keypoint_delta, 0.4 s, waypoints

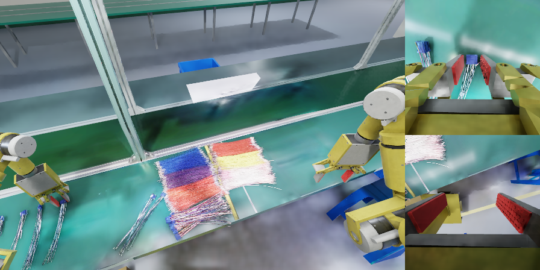R 429 573 356, 1 100 -1, 100 -1 -1, 83. L -580 744 368, 1 100 0, 83 0 56, 30. Base. Camera 764, 0 71 71, 100 1 0

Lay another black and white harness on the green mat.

R500500500500500500500500500 L502487499503500500496499495
